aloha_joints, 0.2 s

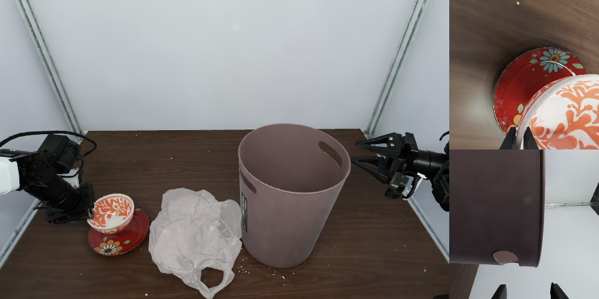R joints -11 70 34 37 -82 -88, 287 -284 275, 32 95 0, 1 0 100, 41. L joints -11 75 49 -46 3 -28, 268 340 94, 29 -12 -95, 27 -94 20, 6. Camera -174 1 661, 78 0 -63, 0 -100 -1
[-0.188, 1.306, 0.860, -0.807, 0.053, -0.497, 0.06, -0.186, 1.227, 0.593, 0.646, -1.437, -1.543, 0.45]

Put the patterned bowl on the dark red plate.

[-0.202, 1.282, 0.812, -0.734, 0.048, -0.519, 0.00, -0.186, 1.227, 0.593, 0.646, -1.437, -1.543, 0.44]
